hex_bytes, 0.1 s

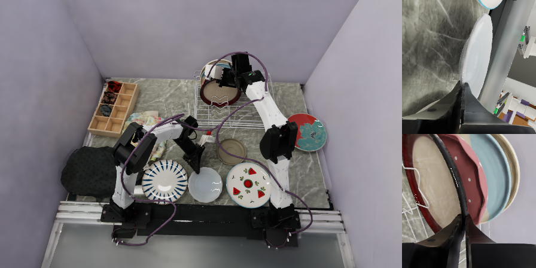R 126 772 698, -44 66 61, 12 -63 77, 8. L 4 920 312, 64 56 -54, 30 -82 -49, 4. Camera 985, 1 88 47, 100 -2 0

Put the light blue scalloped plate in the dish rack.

7FE8017FC7F57FE802FFF7F67F78058077F57F7FFF
